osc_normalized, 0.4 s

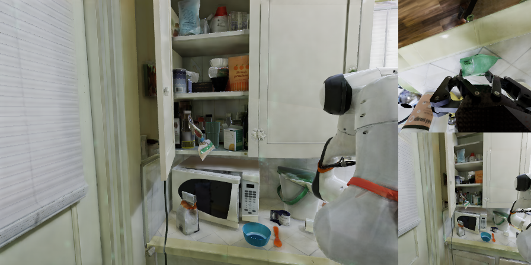R 211 -471 14, 12 -19 -97, 87 49 1, 69. Camera -71 434 560, 85 -52 -10, -53 -85 -1

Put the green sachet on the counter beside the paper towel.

[0.001, -0.004, 0.003, 0.000, 0.000, 0.000, 0.34]
